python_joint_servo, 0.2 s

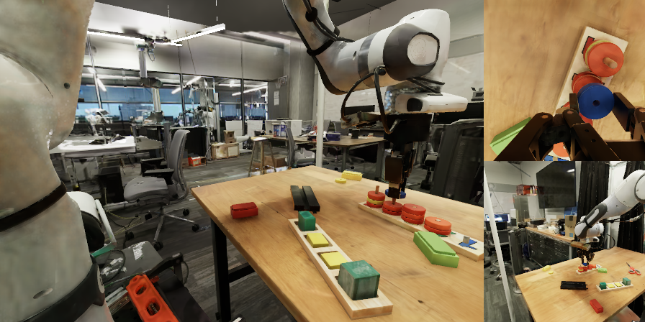R joints -14 22 -6 -108 3 130 69, 598 -202 66, 0 1 -100, 100 0 0, 36. Camera 63 -300 237, 63 75 -21, 76 -65 -3
arm.servo_j([-0.236, 0.384, -0.098, -1.880, 0.045, 2.266, 1.212])
arm.gripper.move(0.036)

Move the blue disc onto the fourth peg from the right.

arm.servo_j([-0.236, 0.386, -0.098, -1.886, 0.046, 2.278, 1.213])
arm.gripper.move(0.000)
